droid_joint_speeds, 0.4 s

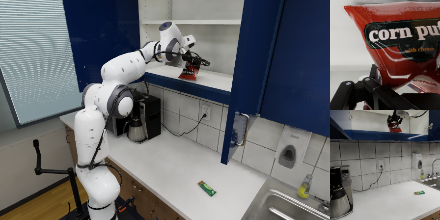R joints -5 3 11 -79 -5 129 4, 720 61 716, 74 2 -68, -3 100 -1, 82. Camera -252 -614 960, 67 62 -41, 68 -73 0

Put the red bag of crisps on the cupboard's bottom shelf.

[0.06, 0.36, 0.00, 0.46, -0.07, -0.26, 0.01, 0.06]
